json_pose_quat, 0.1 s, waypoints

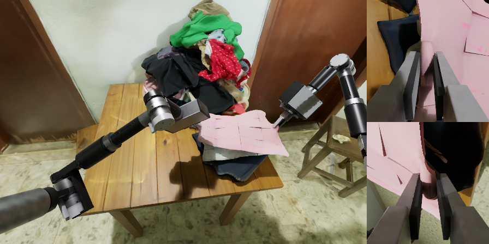R 608 -376 151, -33 55 -76, 3 -80 -60, 10. L 604 -57 154, 40 -45 -80, 4 -86 51, 9. Base. Head 0 47. Camera 143 0 672, 68 0 -73, 0 -100 0
{"right": {"position": [0.608, -0.376, 0.151], "rotation": [0.307, -0.936, -0.068, 0.156], "gripper": 0.010}, "left": {"position": [0.604, -0.057, 0.154], "rotation": [0.254, 0.945, 0.072, 0.193], "gripper": 0.009}, "base": [0.000, 0.000, 0.000], "head": [0.000, 0.819]}

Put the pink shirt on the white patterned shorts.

{"right": {"position": [0.613, -0.380, 0.131], "gripper": 0.000}, "left": {"position": [0.607, -0.048, 0.131], "gripper": 0.000}, "head": [0.000, 0.817]}
